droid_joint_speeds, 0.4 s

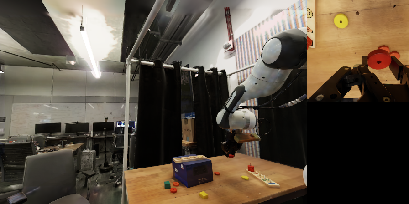R joints -20 -4 -8 -136 7 153 -20, 512 -266 149, 33 -11 -94, 25 97 -2, 36. Camera -63 498 392, 91 -40 14, -39 -92 -4

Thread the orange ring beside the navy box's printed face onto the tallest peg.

[-0.72, 0.60, 0.28, 0.62, 0.08, -0.02, -0.04, 1.00]
